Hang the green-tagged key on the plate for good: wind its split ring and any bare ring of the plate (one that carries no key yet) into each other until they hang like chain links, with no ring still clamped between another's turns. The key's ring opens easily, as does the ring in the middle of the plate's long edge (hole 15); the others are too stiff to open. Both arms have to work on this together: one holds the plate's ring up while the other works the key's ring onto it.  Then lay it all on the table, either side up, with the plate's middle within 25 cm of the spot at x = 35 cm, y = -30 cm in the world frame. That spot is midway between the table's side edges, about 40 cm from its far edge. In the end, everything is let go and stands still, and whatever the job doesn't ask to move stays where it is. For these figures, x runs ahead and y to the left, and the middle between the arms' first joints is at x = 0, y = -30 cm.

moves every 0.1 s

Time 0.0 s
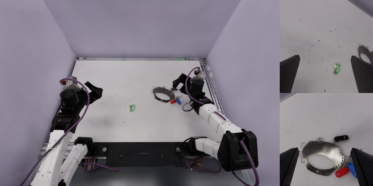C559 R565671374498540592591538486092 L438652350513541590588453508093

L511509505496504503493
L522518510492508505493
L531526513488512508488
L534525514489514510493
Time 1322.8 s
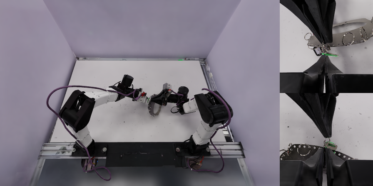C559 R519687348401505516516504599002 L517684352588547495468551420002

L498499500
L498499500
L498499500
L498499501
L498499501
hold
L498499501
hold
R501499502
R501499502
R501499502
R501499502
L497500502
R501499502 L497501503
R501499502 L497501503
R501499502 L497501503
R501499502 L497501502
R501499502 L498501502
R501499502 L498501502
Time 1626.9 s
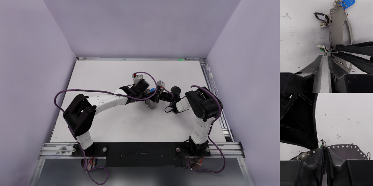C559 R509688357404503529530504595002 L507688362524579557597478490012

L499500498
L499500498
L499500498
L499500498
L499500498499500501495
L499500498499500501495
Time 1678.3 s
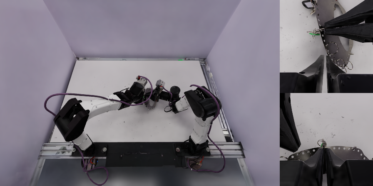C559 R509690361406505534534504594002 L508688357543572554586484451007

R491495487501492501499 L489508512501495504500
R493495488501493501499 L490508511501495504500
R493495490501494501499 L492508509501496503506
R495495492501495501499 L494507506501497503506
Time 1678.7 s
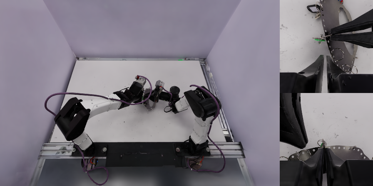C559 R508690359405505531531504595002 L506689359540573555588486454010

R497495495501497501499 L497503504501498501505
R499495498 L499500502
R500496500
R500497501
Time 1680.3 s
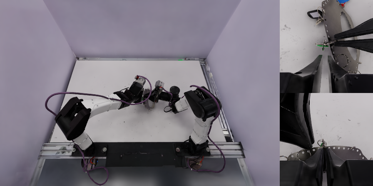C559 R507689358404503528528503596002 L505690360538574556589487456012

L500500502489505506500
L501498502487506507500
L501499498486508508500
L499500495485509509500
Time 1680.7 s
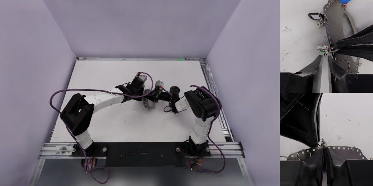C559 R507689358404503528528503596002 L506690363536580548588487455012

L497502493484509509500
L496502493483509509500
L496502491487507507500
L496501491491506505500
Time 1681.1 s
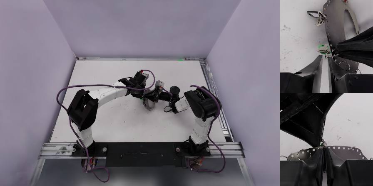C559 R507689358404503529529503596002 L506691363533587536587487453012

L496500490494505504500
L498498493496504502500
L500497496497504501500
L501496497498503501500
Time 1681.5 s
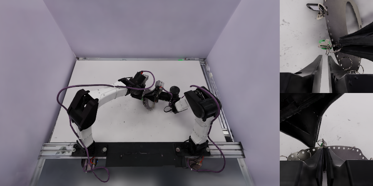C559 R507689358404503529529503596002 L505691361532589532587487452012

L501496498499503501500
L501498498
hold
hold
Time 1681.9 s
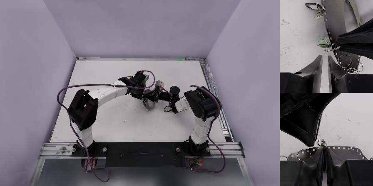C559 R507689358404503529529503596002 L505691361532590531586487450012

hold
hold
L502499501
hold
hold
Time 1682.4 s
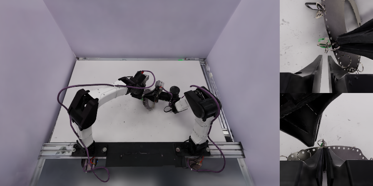C559 R507689358404503529529503596002 L505691361531590531586487450012

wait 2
L501501501
L502502501
L502502502
L503502502
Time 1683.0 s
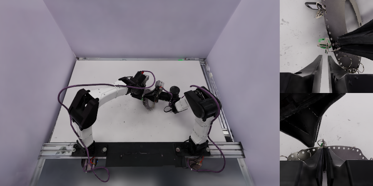C559 R507689358404503529529503596002 L505692361531590530586487450012

L503500504
L503499505
L503498506
L504498506
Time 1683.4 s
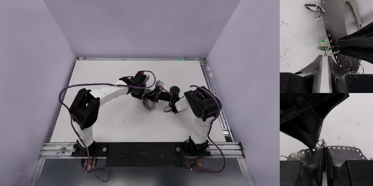C559 R507689358404503529529503596002 L506692362531590530586487450012

L503499504
L502499503
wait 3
L501499502
L501499502501500499495
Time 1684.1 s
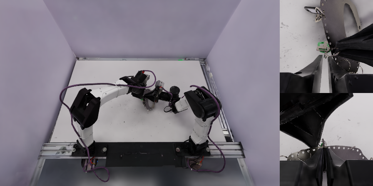C559 R507689358404503529529503596002 L506692362531590531586487450012

L501499502501500499495
L501499502500500499494
L501500501500500499495
L501500501500500499495
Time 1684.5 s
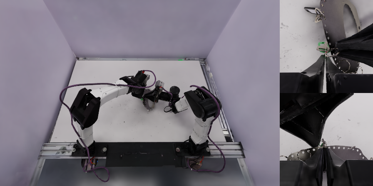C559 R507689358404503529529503596002 L506692363531590531586487450004

hold
hold
hold
L501500501500500500504
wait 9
L500499500504499498500
L500499499508499496500
L500500499511498494500
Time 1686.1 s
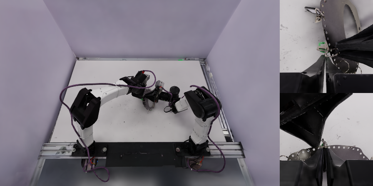C559 R508689358405504530530504595002 L507692363533589532585486450004

L499498498513497494500
R500497500 L497497499514496494500
R500497500 L497497499515495495500
R500497500 L497496499512496496500
